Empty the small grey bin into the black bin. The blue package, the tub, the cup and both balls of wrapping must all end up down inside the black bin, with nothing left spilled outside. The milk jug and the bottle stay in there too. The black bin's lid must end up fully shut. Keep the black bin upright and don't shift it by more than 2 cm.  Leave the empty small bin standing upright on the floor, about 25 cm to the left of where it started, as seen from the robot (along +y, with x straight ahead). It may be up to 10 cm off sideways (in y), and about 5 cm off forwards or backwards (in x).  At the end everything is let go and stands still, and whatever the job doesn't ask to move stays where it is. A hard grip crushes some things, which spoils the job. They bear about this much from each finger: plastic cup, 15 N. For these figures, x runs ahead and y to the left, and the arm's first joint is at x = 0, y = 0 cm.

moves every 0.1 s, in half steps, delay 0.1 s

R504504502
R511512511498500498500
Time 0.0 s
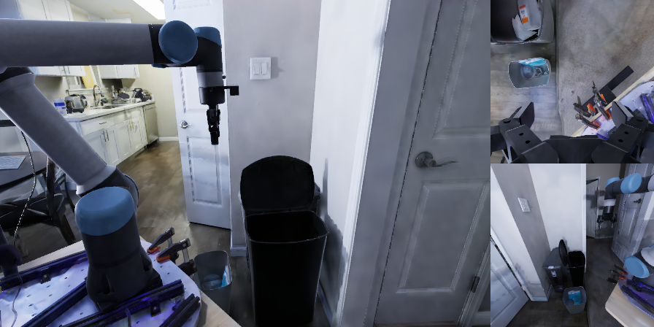C519 R475539432502600503507503400085

R524528526495498493500
R536548544491498491500
R546570565489496487500
R552592587488496483500
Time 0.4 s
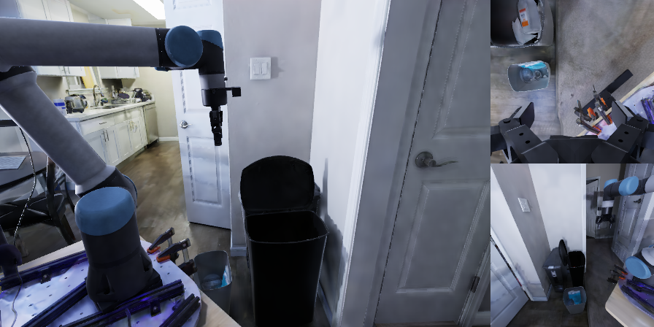C519 R478541434504600501508501400085

R552614609486496477500
R544632629486496473500
R531650645489496469500
R509662658491496465500
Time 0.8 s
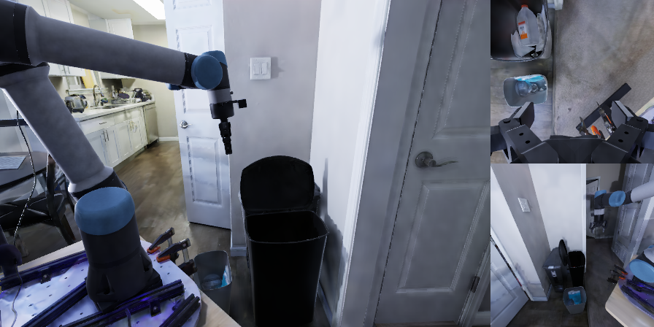C519 R485553447513599496509495401085

R487672663494496461500
R460676665498496460500
R437678657502496458500
R414674645506496458500
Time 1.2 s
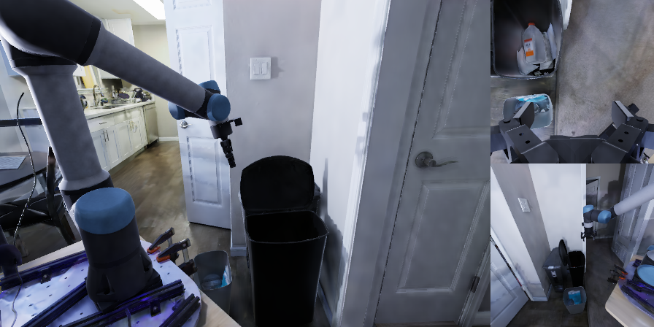C519 R485572467529596494510491401085

R398666629510494461500
R385656608513494463500
R381642587515494467500
R385624568517496471500
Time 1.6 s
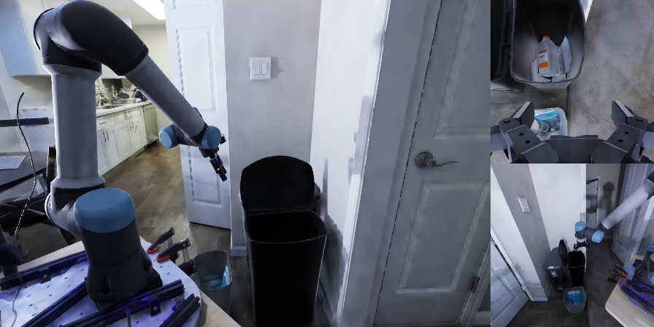C519 R475592484545589498510493401085

R395604548514496475500
R411584532514498481500
R432562518509498487500
R455540508507498491500
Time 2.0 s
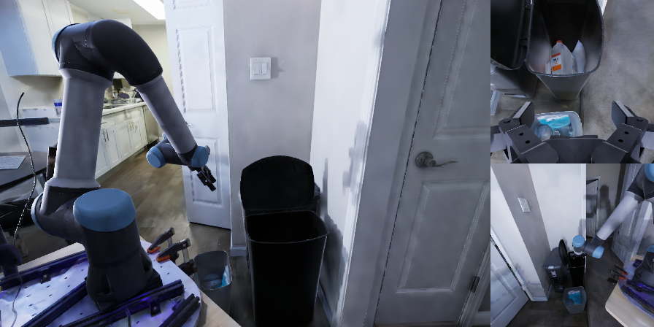C519 R462604491554584505512498401085

R474526502
R486516499
R492510497
R494508495
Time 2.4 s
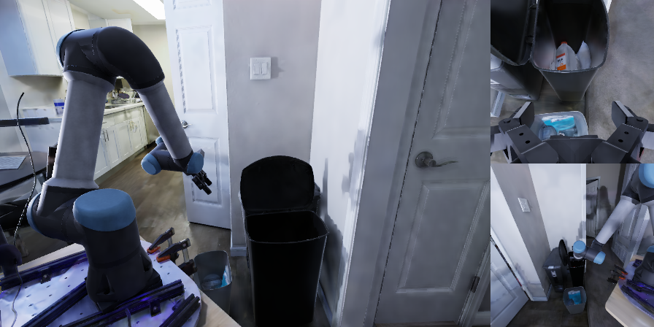C519 R458608492557582508512501401085

R496506496
R497506494
R498504496
hold
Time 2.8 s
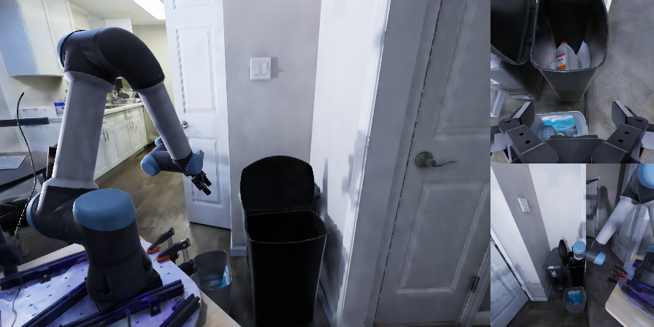C519 R458608492557582507512500401085

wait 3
R501502506
R504512524
R505528549498500500500
R508550581
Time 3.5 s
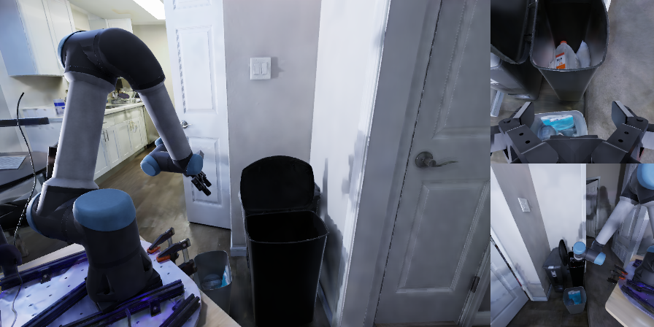C519 R458609492557582507512500401085

R509574613496498498500
R507604641496498496500
R503634661495496493500
R496666674495496493500
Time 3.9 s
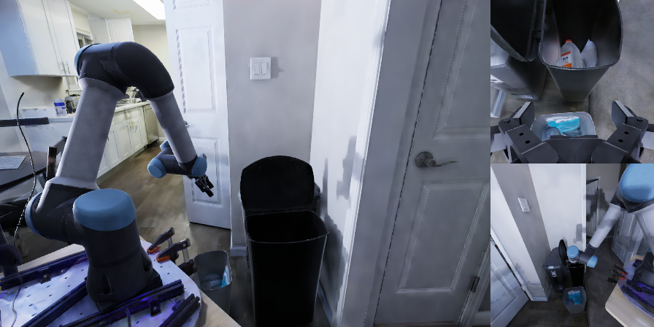C519 R459617504558582506513499401085

R487698680495494491500
R487662637497496494500
R478684630497496494500
R469708622497496494500
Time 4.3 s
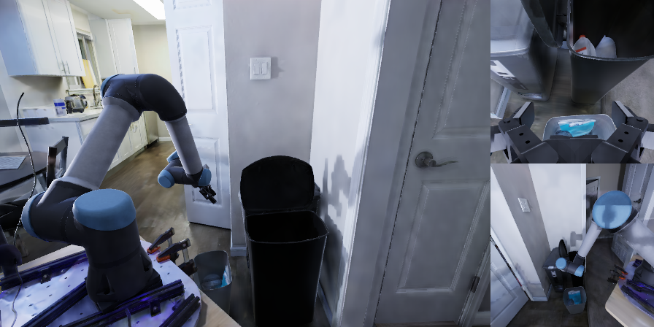C519 R458638524560580506515496401085

R459744619497494492500
R464698589497496494500
R457718576497496494500
R450730560497496494500
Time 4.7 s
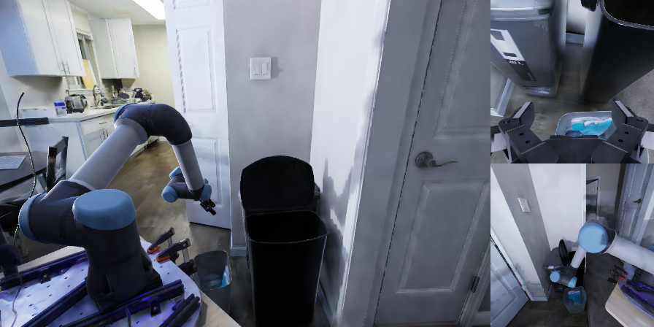C519 R454663538562578505516494402085

R443752547497494492500
R453700532497496494500
R450702517497494494500
R449696503497496494500
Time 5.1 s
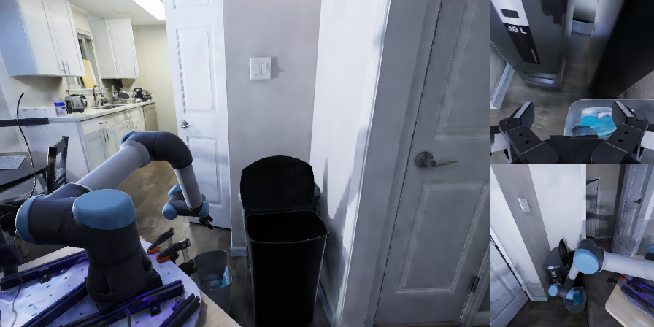C519 R448690544564577505518492402085

R451696491499496494500
R451684483499496494500
R460656480498496496500
R470616481
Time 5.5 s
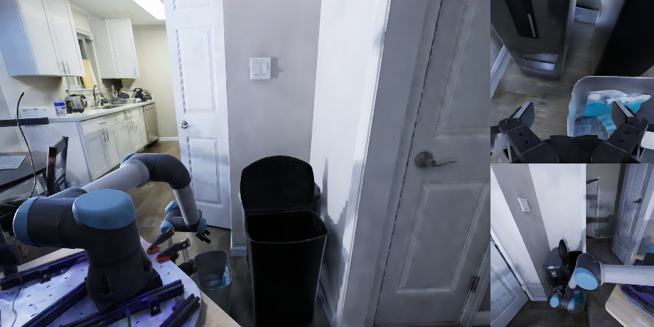C519 R442713544566575506519490402085

R479576488
R489544493
R494522497
R498510500
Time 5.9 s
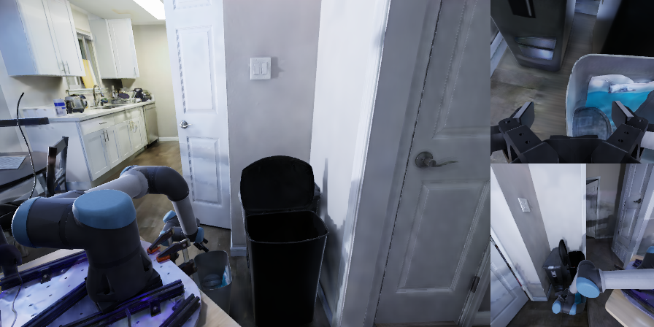C519 R439724542566574506520490403085

R498504500
hold
hold
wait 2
R504512502500500498473
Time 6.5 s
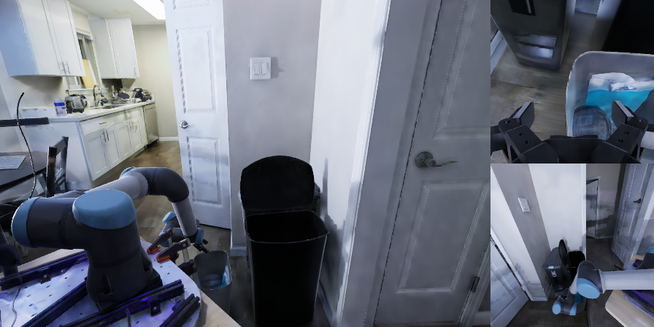C519 R439725542566574506520490403085

R508522503500502498473
R512534503500502498473
R514540503
R514534501500502500488
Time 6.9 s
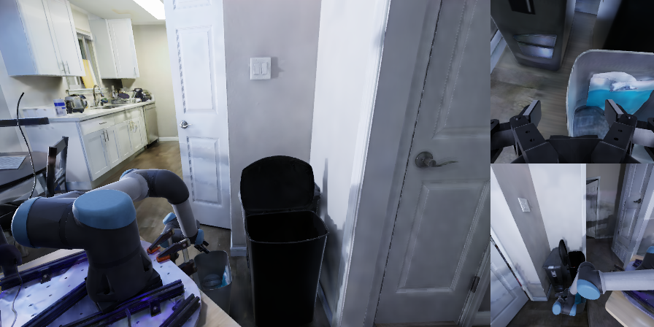C519 R439727542567574506520490403065

R514536501500502500478
R516536501500500500478
R516540501500500500478
R516538501
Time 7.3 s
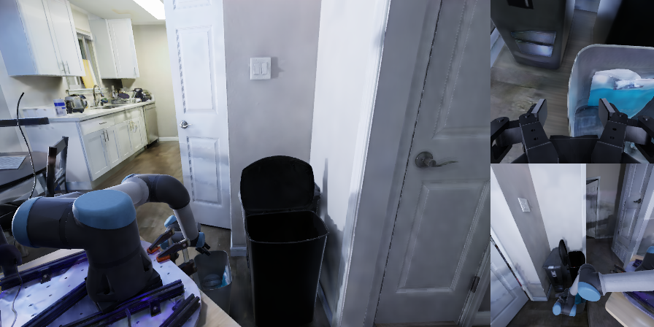C519 R441732542567574506520490402051

R516538501500500500480
R516536501500500500488
R514530501500500502488
R512524501500500502480
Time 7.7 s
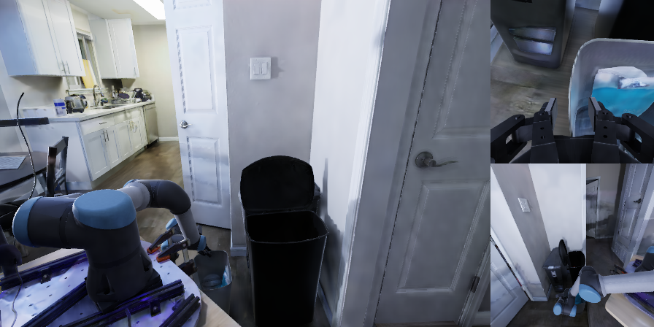C519 R442736543567574506520490402036

R510518501500500502491
R508512501500500500476
R506508501500500500476
R504504500500500500484
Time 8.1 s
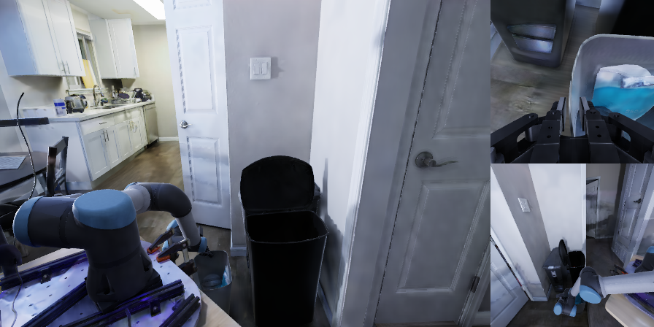C519 R443739543567574506520490402017

R504502500500500500484
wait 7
R502492498
R502482498
R502470498
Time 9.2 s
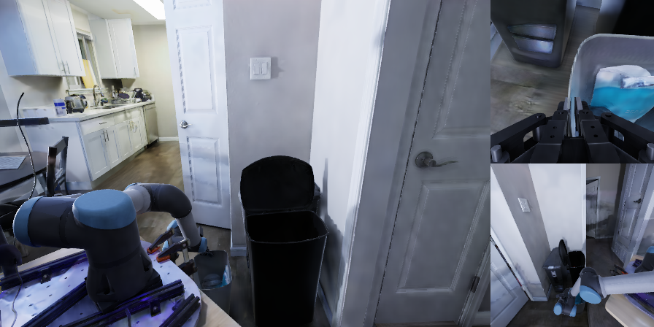C519 R443739543567574506520490403005

R502458500
R502450502
R503448506
R503456508
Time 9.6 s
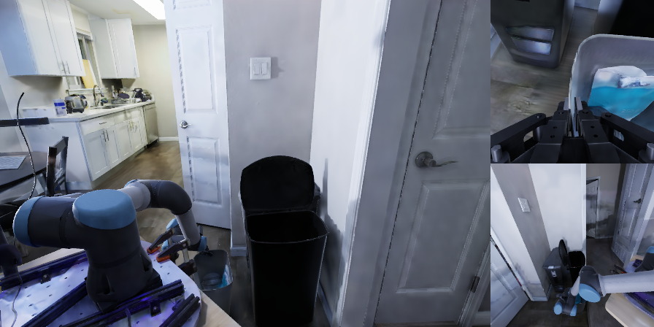C519 R443736542567574506520489403005

R503466508
R503476510
R503482510
R503484510
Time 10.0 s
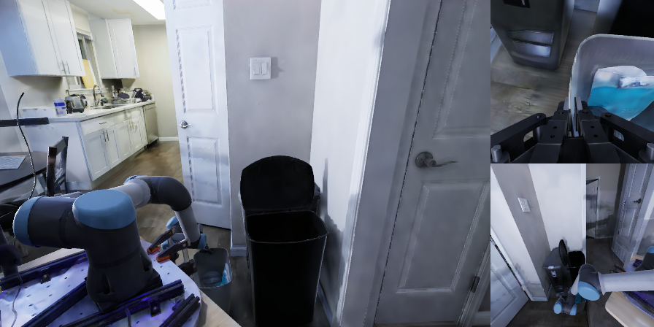C519 R443733542567574506520489403005

R503486510
R503488510
R503490508
R502494504
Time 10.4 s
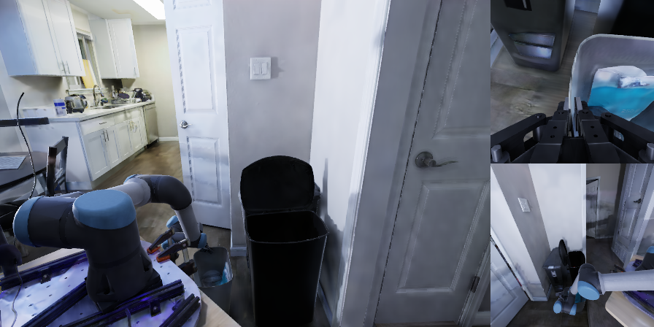C519 R443732543567574506520490403005

hold
hold
hold
R498504498
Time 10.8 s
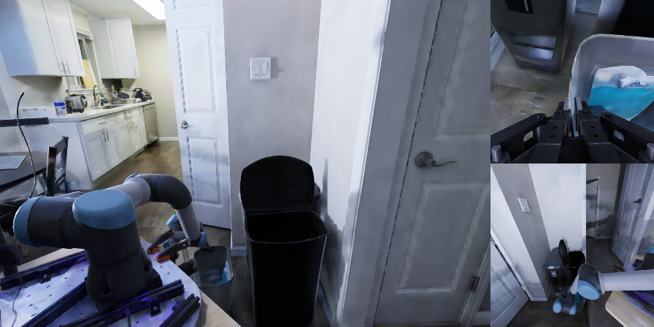C519 R444731543567574506520490402005

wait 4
R500504498
R500504498
R500504496
R498504496
R500502496
R500500498500500502496
R504490502501500506496
R509478507503498514496
R517456516506496523496
R522432526511494533496
R525406530516490542496
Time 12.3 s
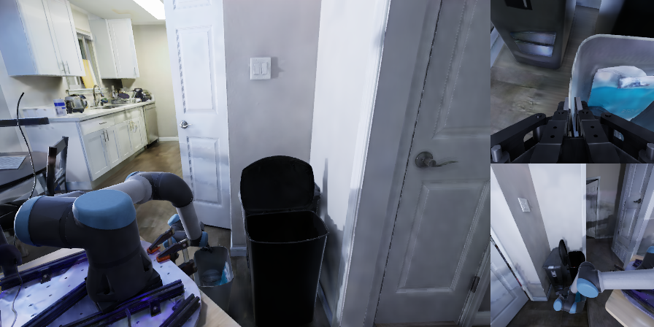C519 R444730543563577507521492403005

R527376533524488548496
R527346533529482553496
R526314527535478555496
R520282518541472556496
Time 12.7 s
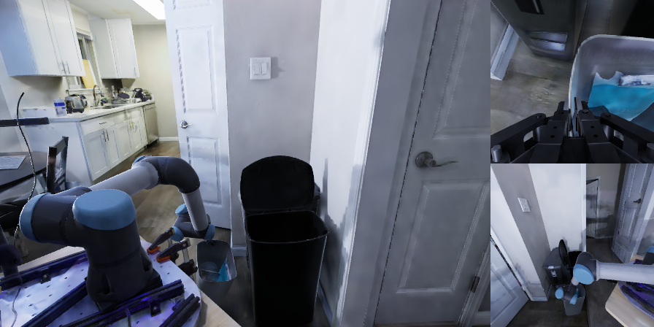C519 R447718546546587516526504404005

R514250505547466555496
R508296501540472540496
R501276488545470536496
R493254471549466535496
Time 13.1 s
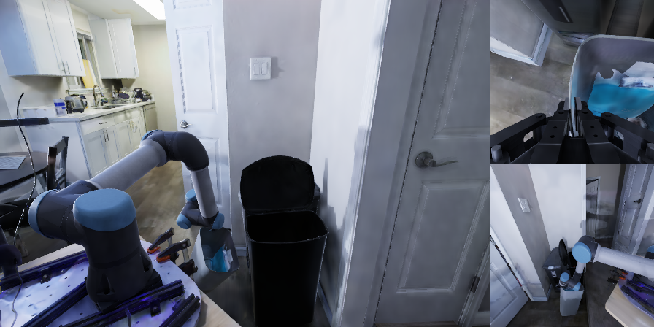C519 R449694546523591535534526410005

R492298475540474526496
R482268458548468525496
R469244441552464523496
R473290449545472516496
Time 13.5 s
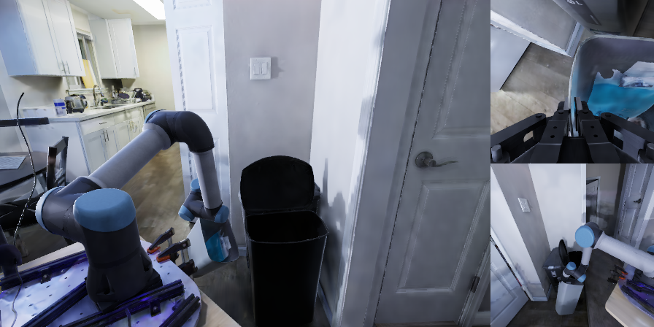C519 R447669543506585552540546421005

R460264432549468515496
R448250415553466511496
R456298430543472508496
R444284412548470506496
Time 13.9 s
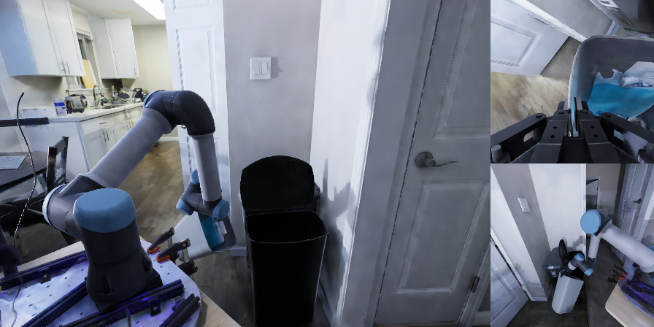C519 R442642534492573568545563437005

R435282402548468502496
R424276390550468501496
R438322412540474500496
R436334414538476498496
